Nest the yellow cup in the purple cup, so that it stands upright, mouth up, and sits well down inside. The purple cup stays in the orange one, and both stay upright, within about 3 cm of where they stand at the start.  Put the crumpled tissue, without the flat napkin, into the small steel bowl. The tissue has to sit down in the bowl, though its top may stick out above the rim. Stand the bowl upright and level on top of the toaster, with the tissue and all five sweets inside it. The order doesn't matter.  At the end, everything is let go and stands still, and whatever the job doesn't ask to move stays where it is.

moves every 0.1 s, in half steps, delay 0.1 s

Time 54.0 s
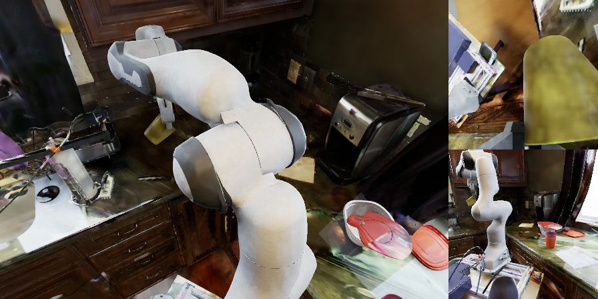C545 R457630404511594468472534590003e508571318

R496498510
R496500508
R498502504
hold
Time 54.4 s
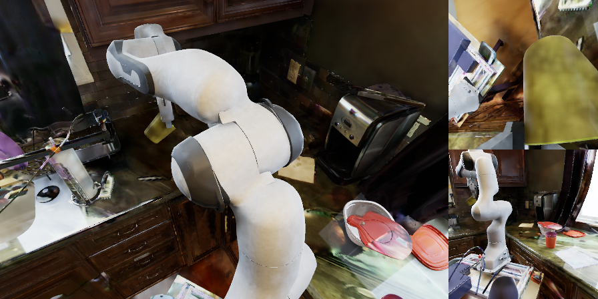C545 R456629406512594468473534590003e507571319

hold
hold
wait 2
R524502505500506498500e510496498
R591510524501522488500e524492497
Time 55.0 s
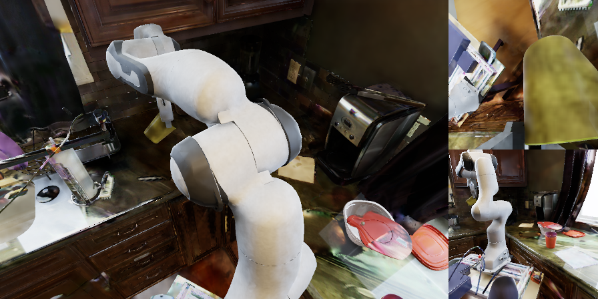C545 R456630406512594468473534590003e507572320

R692524541503548474500e548486494
R806538539500578460500e575480484
R753534518499564472500e567480481
R813542475496580464500e584474462
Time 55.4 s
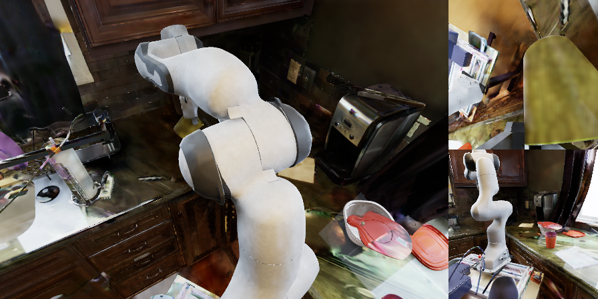C545 R484632414519592465501535594003e511571321

R706526458499556474500e562476457
R782538412496576460500e577472440
R696528420499556472500e557478445
R784542360494580458500e575474426
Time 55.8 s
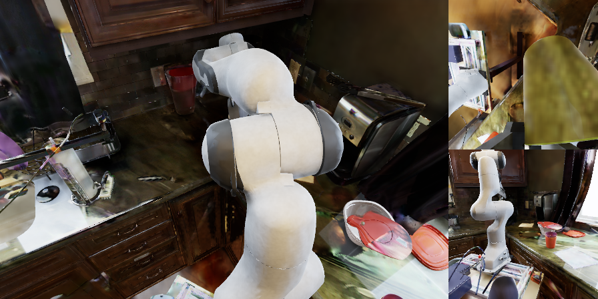C545 R527637412522587455541533585003e521569319

R699534382497558472500e555480435
R763548307490580460500e568478413
R675538347495558472500e546482426
R713554267486576461500e553482403
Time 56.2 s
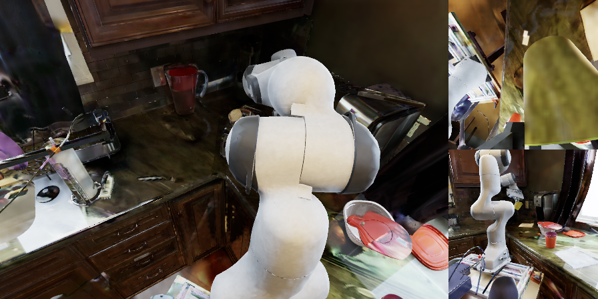C545 R568641393520579442575526560003e530567314

R634544323493552472500e538486418
R654560246484568465500e541486396
R591548313493546476500e528490413
R596562245487560471500e525492393
